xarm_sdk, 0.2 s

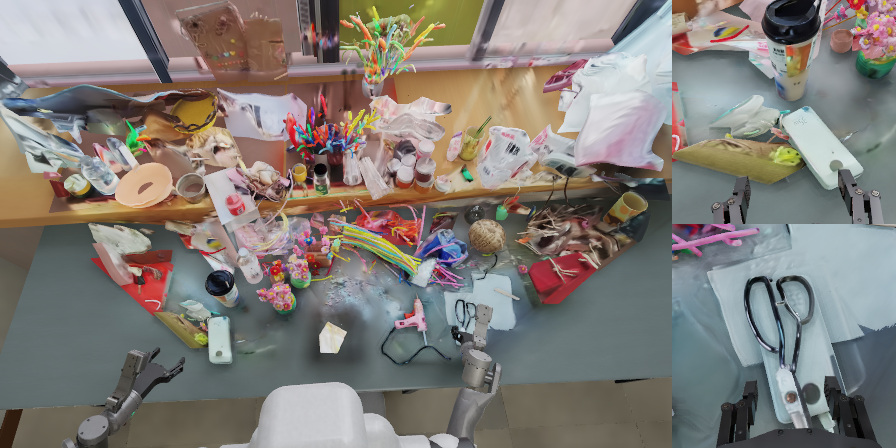R 317 -460 68, 53 -26 -81, -36 -93 7, 56. L 264 427 206, 75 -31 -59, -38 -92 0, 72. Camera 73 -28 1323, 46 -2 -89, -5 -100 0
right.set_servo_cartesian([316.7, -459.9, 67.9, 175.4, -35.6, -18.3])
right.set_gripper_position(655)
left.set_servo_cartesian([264.2, 426.7, 206.3, -180.0, -54.1, -22.4])
left.set_gripper_position(850)

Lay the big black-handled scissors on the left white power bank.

right.set_servo_cartesian([326.5, -462.3, 45.4, 176.8, -35.6, -19.1])
right.set_gripper_position(503)
